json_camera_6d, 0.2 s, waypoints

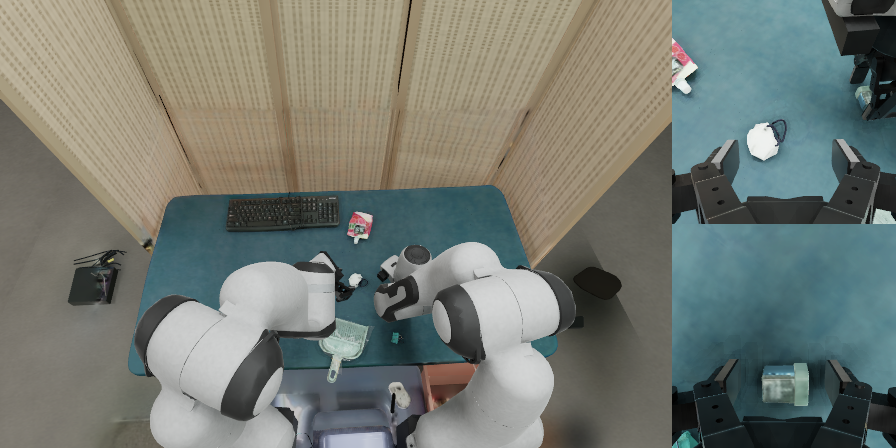R 211 264 1236, -1 56 83, 77 -53 37, 58. L 27 174 1144, 59 9 81, 55 69 -47, 65. Camera 1193, 1 -57 -82
{"right": {"position": [0.211, 0.264, 1.236], "rotation": [-0.641, -0.638, 0.427, 0.768, -0.526, 0.366], "gripper": 0.058}, "left": {"position": [0.027, 0.174, 1.144], "rotation": [0.598, -0.717, -0.358, 0.547, 0.692, -0.471], "gripper": 0.065}}

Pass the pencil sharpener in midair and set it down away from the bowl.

{"right": {"position": [0.211, 0.263, 1.239], "rotation": [-0.638, -0.637, 0.433, 0.770, -0.522, 0.366], "gripper": 0.058}, "left": {"position": [0.027, 0.174, 1.144], "rotation": [0.598, -0.716, -0.358, 0.548, 0.692, -0.470], "gripper": 0.065}}
